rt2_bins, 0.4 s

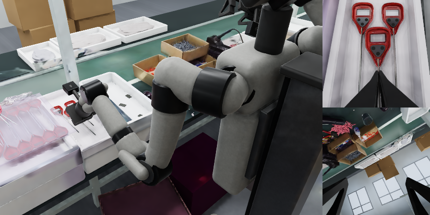R 277 -254 434, 77 3 -63, 30 86 41, 89. L 519 260 111, 64 3 -77, 5 -100 1, 2. Camera -298 552 726, 63 -53 -57, -65 -76 0

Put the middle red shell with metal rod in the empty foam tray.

0 128 128 128 128 128 128 3 128 128 125 128 127 128 211
